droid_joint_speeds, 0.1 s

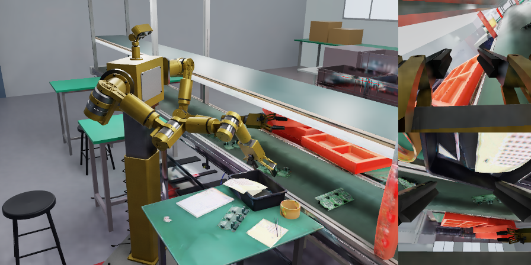R joints -32 75 123 -44 14 91 102, 715 -244 122, 30 51 -81, -89 46 -4, 90. L joints -98 -113 72 -85 74 -12 -8, 718 302 180, 98 -17 8, -8 -75 -65, 46. Camera 940 -1737 853, -32 88 -34, 94 34 0

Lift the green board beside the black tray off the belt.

[0.00, 0.00, 0.00, 0.00, 0.00, 0.00, 0.00, 0.00, -0.24, 0.07, 0.98, 0.57, -0.31, 1.09, -1.07, 0.48]
